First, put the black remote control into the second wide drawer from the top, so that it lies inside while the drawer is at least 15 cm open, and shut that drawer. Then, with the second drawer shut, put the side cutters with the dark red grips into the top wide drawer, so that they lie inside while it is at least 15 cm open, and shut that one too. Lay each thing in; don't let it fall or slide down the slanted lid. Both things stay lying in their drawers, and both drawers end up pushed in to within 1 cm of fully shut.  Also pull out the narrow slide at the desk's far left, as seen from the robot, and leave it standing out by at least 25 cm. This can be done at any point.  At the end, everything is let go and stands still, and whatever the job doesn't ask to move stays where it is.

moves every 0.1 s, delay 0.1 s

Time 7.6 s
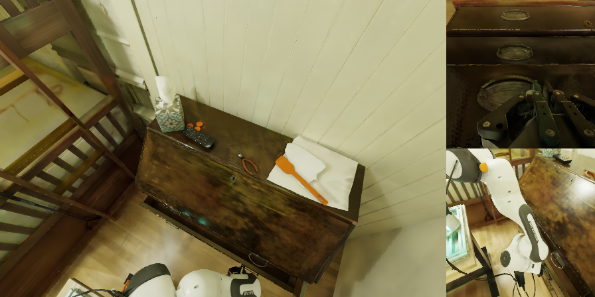C559 R524809235525583550411499546011e459653219

R456500414495499502490e500486496
R458500419495500502490
R464500430494500501490
R469500440495500501490
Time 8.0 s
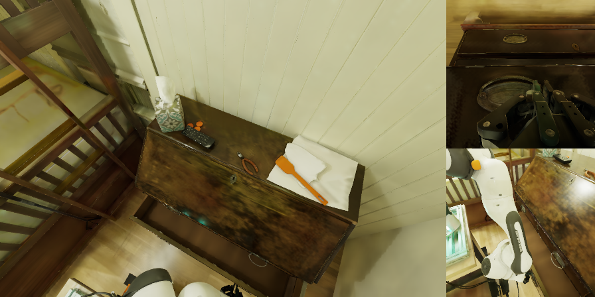C559 R513809213523585547411499547011e460649216

R476500454496500500490e496501508
R482500464e494505512
R487500475
R491500483
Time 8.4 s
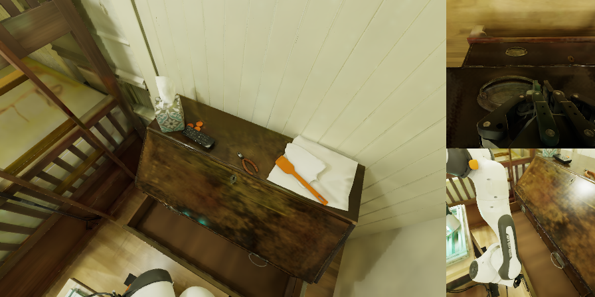C559 R509809206523586545412499547011e460649217

R494500488
R495500490
R495500491
R495500491
